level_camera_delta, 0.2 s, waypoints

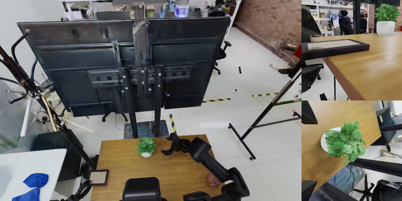R 96 1058 546, -63 70 34, 44 -4 90, 108. L -478 1233 320, 46 26 85, -12 97 -23, 67. Camera 1243, 0 71 70, 100 0 0

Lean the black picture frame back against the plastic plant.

R500500500500500500500 L500487504501500500467
